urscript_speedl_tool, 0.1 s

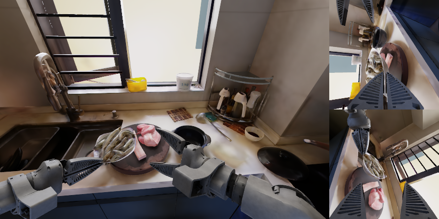R -25 353 309, -72 24 65, 15 -86 49, 109. L -241 434 306, 59 40 70, -14 91 -40, 5. Base. Camera 580, 1 54 84, 100 -1 0

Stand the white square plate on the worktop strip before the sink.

speedl(in_tool([0.000, 0.000, 0.000, 0.00, 0.00, 0.00]), a=5) # right
rq_move(22) # right
speedl(in_tool([-0.032, 0.014, -0.038, -0.01, -0.09, -0.03]), a=5) # left
rq_move(255) # left
set_base([0.000, 0.000, 0.00])
